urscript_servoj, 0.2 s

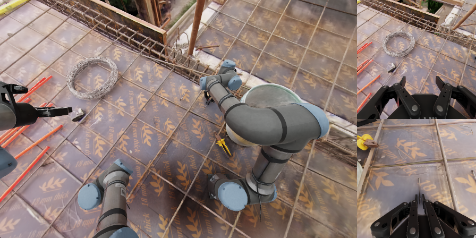R joints -83 -128 -87 -76 107 -142, 585 -321 14, -38 26 -89, 56 83 0, 16. L joints -46 -53 -111 -85 70 42, 376 397 426, 48 -1 -88, -3 -100 0, 87. Camera 178 -109 886, 30 2 -95, -1 -100 -3
servoj([-1.4412, -2.2360, -1.5171, -1.3292, 1.8737, -2.4845]) # right
rq_move(209) # right
servoj([-0.7949, -0.9280, -1.9367, -1.4877, 1.2188, 0.7414]) # left
rq_move(2) # left

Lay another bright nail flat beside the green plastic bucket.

servoj([-1.4431, -2.2217, -1.5030, -1.3580, 1.8755, -2.4881]) # right
rq_move(210) # right
rq_move(0) # left
